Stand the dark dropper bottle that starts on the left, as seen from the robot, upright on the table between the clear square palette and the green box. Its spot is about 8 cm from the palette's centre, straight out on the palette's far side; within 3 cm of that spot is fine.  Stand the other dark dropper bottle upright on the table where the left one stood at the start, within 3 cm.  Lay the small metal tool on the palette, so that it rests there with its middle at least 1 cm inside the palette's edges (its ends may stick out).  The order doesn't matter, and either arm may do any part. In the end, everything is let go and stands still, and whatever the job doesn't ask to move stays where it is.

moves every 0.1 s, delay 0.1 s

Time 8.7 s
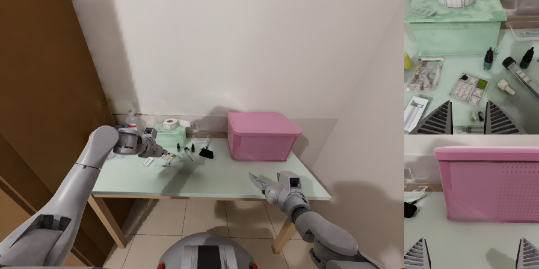C530 R570622367500534594600500500118e554594203 L442625411507570571600500491045e406583281 E500530

B520489500
B520489500
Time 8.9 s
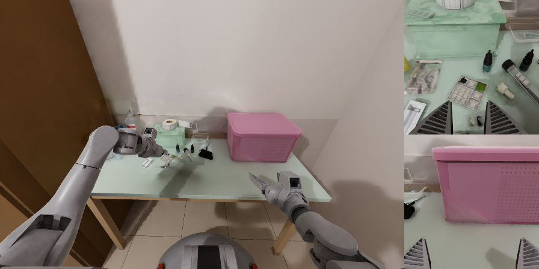C531 R574622366500534594600500500118e558595202 L445626409507570571600500491045e409584280 E500530

B520489500
B520489500
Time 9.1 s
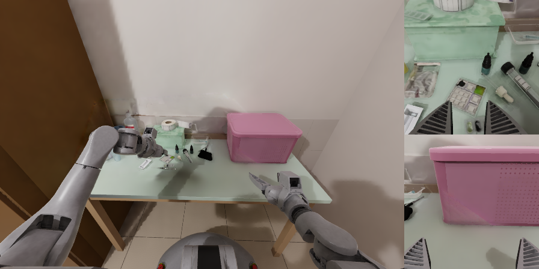C530 R569623364500534594600500500118e554595200 L441627407506570571600500491045e405584278 E500530

B520490500
B520490500
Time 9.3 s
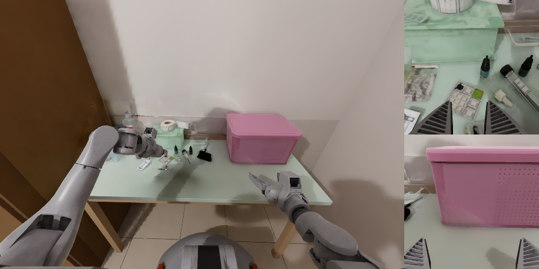C531 R571622365501534594600500499118e554595202 L443626410507570571600500490045e406584280 E500530

B520490500
B520489500
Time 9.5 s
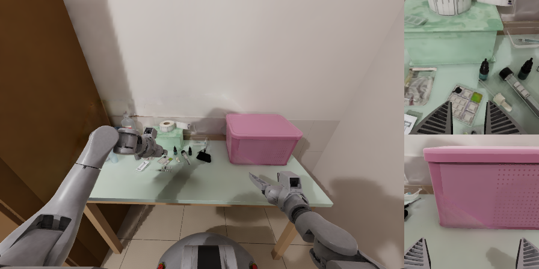C530 R566619367501534594600500499118e549592203 L438623411507570571600500491045e401580281 E500530

B520489500
B520489500
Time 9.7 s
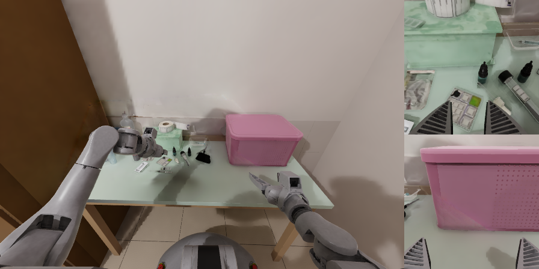C530 R573621366500534594600500500118e558594202 L444625409506570571600500492045e409583279 E500530

B520489500
B520489500
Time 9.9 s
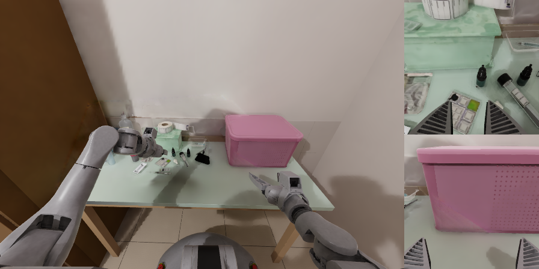C530 R571620367501534594600500499118e554593203 L443624411507570571600500491045e406581281 E500530

B520489500
B520490500
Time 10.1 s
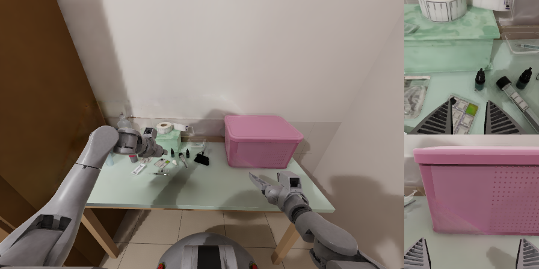C529 R569624365500534594600500500118e553596201 L440628408506570571600500491045e404585278 E500530

B520490500
B520490500
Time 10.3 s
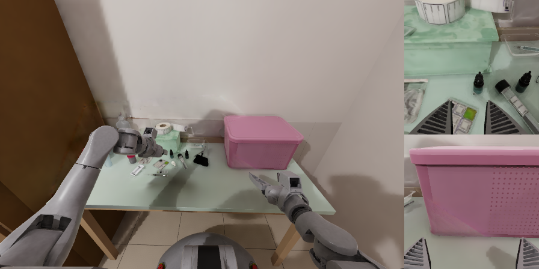C530 R574620365500534594600500500118e558592202 L445624409507570571600500491045e409581280 E500530

B516492500
B512494500
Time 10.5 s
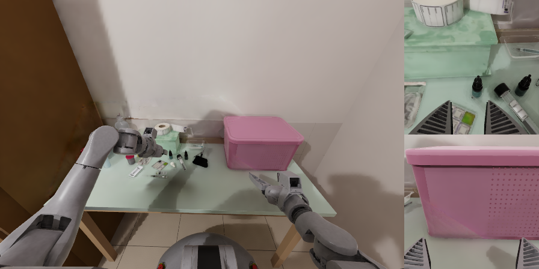C530 R569622367500534594600500500118e553595203 L440626410506570571600500491045e404584280 E500530

B507496500
B504497500
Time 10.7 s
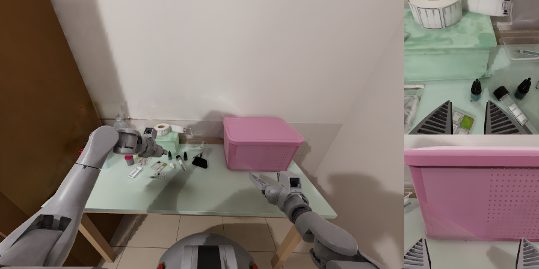C530 R569616370500534594600500500118e554589206 L440620413506570571600500492045e405578283 E500530

hold
hold
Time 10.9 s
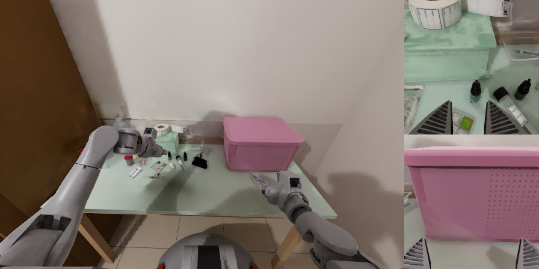C530 R569616370500534594600500500118e554589206 L440620413506570571600500492045e404578283 E500530

hold
L502504505500501500500
L504509510
L506515520500501501500
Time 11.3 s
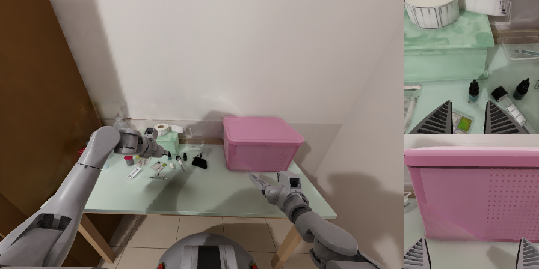C530 R574617367500534594600500500118e558590204 L447623412507571570600500490045e409578282 E500530

L509520527e493479521
L507519529500501500500e494477521
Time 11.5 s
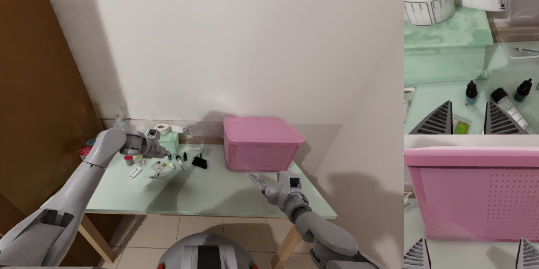C530 R574617367500534594600500500118e558590203 L450627415508571570599500489045e409576285 E500530

L497515529
L498512523
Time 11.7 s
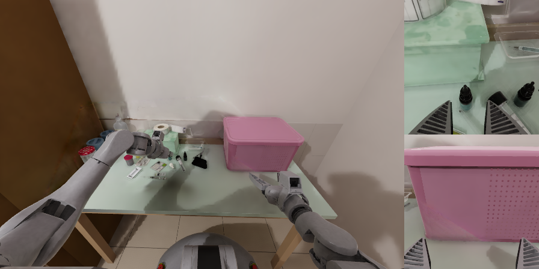C530 R574617367500534594600500500118e558590203 L451632421508571569599500488045e408572289 E500530

L501510517
L501507512
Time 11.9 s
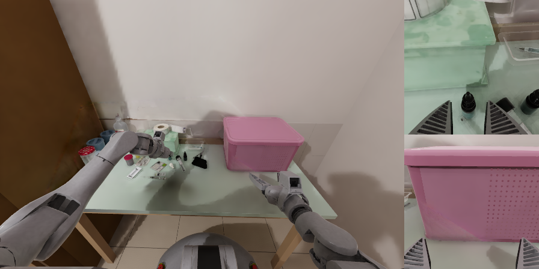C530 R574617367500534594600500500118e558590203 L451635425508571570599500488045e409571291 E500530

L501505509
L501502505500500500486
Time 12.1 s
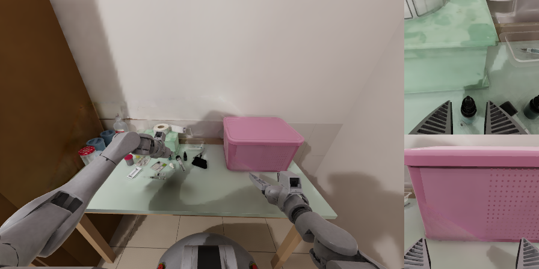C530 R574617367500534594600500500118e558590203 L451636427508571570599500489045e410570293 E500530

L501500502500500500486
L501500501500500500494
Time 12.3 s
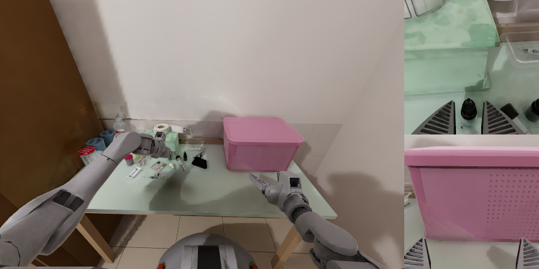C530 R574617367500534594600500500118e558590203 L451636427508571570599500489032e410570293 E500530

hold
hold
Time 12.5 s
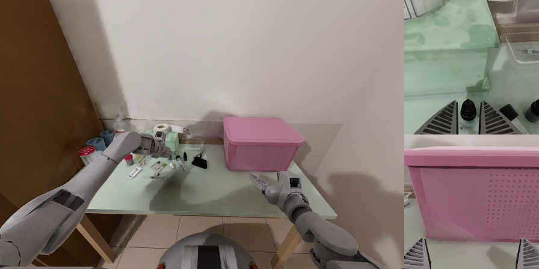C530 R574617367500534594600500500118e558590203 L451636428508571570599500489029e410570293 E500530

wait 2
L500500500500500500481
L500500500500500500481
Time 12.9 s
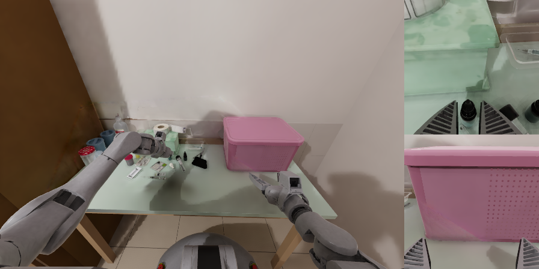C530 R574617367500534594600500500118e558590203 L451636428508571570599500489024e410570293 E500530

L500500500500500500492
L500500500500500500494
